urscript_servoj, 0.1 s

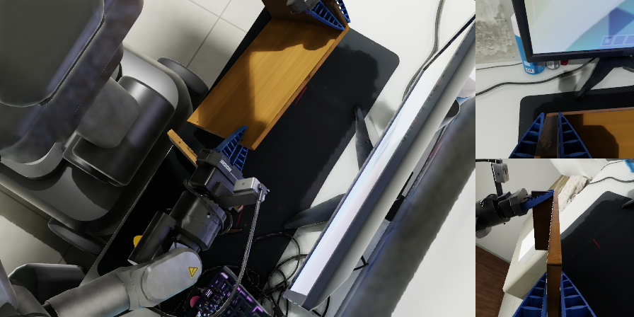R joints -41 -41 73 -84 20 -35 12, 264 98 134, -5 98 -20, 70 -11 -71, 11. L joints 42 55 2 -121 -54 1 -12, 310 379 153, 88 -13 -45, -14 -99 1, 15. Camera 385 -123 1209, -10 16 -98, 85 52 0
servoj([-0.7193, -0.7212, 1.2700, -1.4659, 0.3567, -0.6054, 0.2102]) # right
rq_move(226) # right
servoj([0.7339, 0.9605, 0.0339, -2.1040, -0.9459, 0.0204, -0.2136]) # left
rq_move(217) # left

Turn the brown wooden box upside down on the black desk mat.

servoj([-0.7466, -0.6908, 1.2728, -1.3840, 0.3683, -0.6554, 0.2499]) # right
rq_move(255) # right
servoj([0.6869, 0.9787, -0.0067, -2.0810, -0.9410, 0.0451, -0.2159]) # left
rq_move(219) # left
